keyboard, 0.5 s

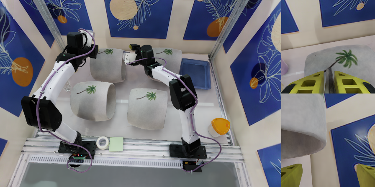R -62 711 729, -64 24 73, 17 -88 44, 64. L -251 610 665, 19 48 86, 97 2 -22, 10. Camera 930, 1 86 51, 100 -1 0

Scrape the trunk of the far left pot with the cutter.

R> f1 w1 L> d1 f1 w1 x10
